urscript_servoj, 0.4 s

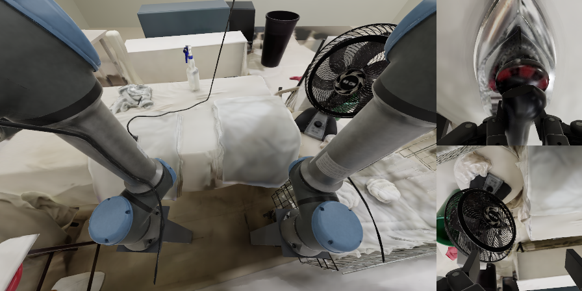R joints 1 -93 28 -23 -62 88, 261 -538 721, 47 3 -88, -3 100 2, 87. L joints -28 -91 -121 -74 73 -33, 361 528 122, 14 -37 -92, 99 13 10, 31. Camera -49 3 660, 57 3 -82, 3 -100 -1
servoj([0.0168, -1.6228, 0.4810, -0.4071, -1.0802, 1.5418]) # right
rq_move(1) # right
servoj([-0.4913, -1.5858, -2.1073, -1.2925, 1.2692, -0.5716]) # left
rq_move(166) # left

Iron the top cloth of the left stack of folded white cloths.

rq_move(0) # right
servoj([-0.4611, -1.6182, -2.0684, -1.3038, 1.2801, -0.5421]) # left
rq_move(255) # left
